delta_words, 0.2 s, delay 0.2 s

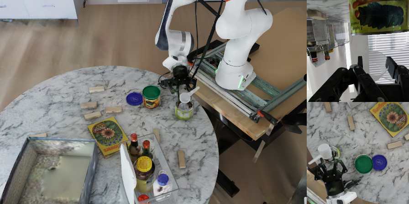R 141 904 875, 7 14 -99, 99 -9 6, 47. Camera 1018, 0 73 68, 100 0 0

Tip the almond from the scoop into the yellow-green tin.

R right 7 down 9 away 1 tipaway 2 ccw 1 close 40
